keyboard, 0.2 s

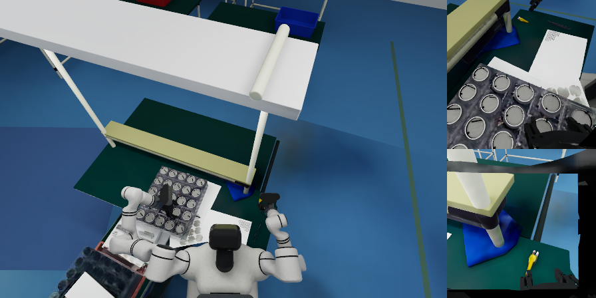R 258 1312 473, 1 84 55, 100 0 -1, 46. L -243 1242 411, 45 89 6, 9 2 -100, 62. Camera 1387, 1 84 55, 100 -1 0

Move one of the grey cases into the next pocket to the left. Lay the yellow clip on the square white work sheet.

R> a1 x1 L> d2 f1 s4 e2
